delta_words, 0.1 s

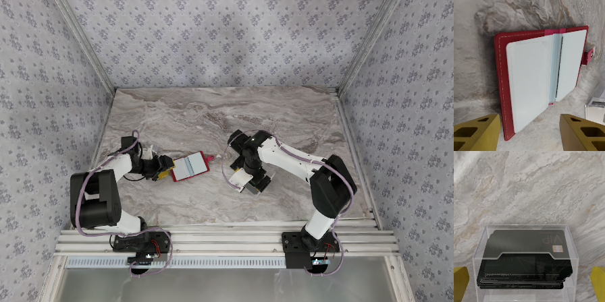R 84 870 380, -4 100 -4, -74 0 67, 92. L -228 906 438, 64 73 26, 67 -69 28, 43. Camera 955, 0 87 50, 100 0 0

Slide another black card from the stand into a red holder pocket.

R right 4 down 6 away 4 tipaway 0 open 1 L right 3 down 9 away 6 tipaway 0 close 6
